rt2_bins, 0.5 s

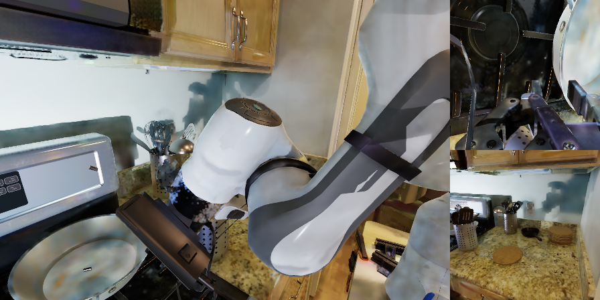R 434 373 122, 51 12 -85, 83 20 52, 36. Camera 120 567 452, 59 -74 -31, -78 -63 2

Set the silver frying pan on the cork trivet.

0 133 133 125 130 123 131 151
